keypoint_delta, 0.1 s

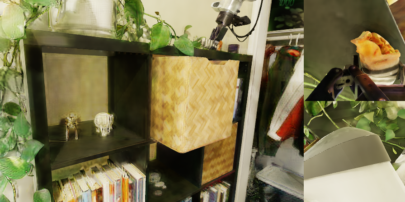R 299 -103 964, -33 94 10, 1 12 -99, 54. Camera -79, 1 19 98, 100 -3 0

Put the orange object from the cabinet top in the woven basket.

R499465501503505458501495538
